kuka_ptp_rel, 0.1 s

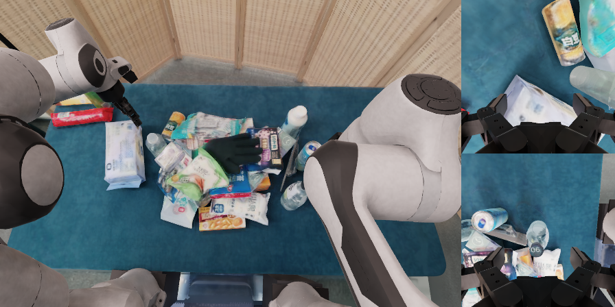R joints 1 -41 0 -154 -1 112 45, 326 -249 296, -2 -1 -100, -100 -3 2, 85. L joints 8 20 5 -115 -12 121 15, 537 338 120, -19 -20 -96, -61 -74 27, 85. Camera 145 -25 862, 36 2 -93, 8 -100 0

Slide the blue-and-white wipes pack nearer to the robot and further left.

L: PTP_REL {A1 0.10, A2 1.11, A3 -0.16, A4 0.01, A5 -0.28, A6 1.04, A7 0.34}
